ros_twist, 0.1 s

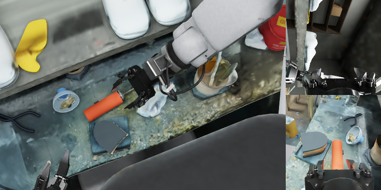R 308 -9 74, -4 66 -75, 97 21 13, 56. L 194 152 280, 72 -61 33, -18 29 94, 87. Camera 118 -4 1024, 18 -7 -98, -36 -93 0

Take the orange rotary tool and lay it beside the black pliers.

right_twist: {linear: {x: 0.017, y: -0.009, z: -0.011}, angular: {x: -0.03, y: 0.01, z: -0.09}}
right_gripper: {position: 0.056}
left_twist: {linear: {x: 0.000, y: 0.000, z: 0.000}, angular: {x: 0.00, y: 0.00, z: 0.00}}
left_gripper: {position: 0.088}
